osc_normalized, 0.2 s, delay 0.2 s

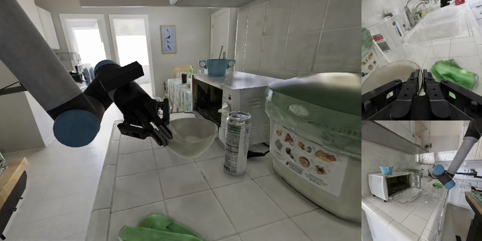R 510 -163 148, 21 -91 -37, -95 -9 -30, 7. Camera 411 -460 305, 40 84 -37, 90 -44 -4

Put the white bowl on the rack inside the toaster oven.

[0.039, 0.064, -0.002, -0.003, -0.007, 0.042, 1.00]
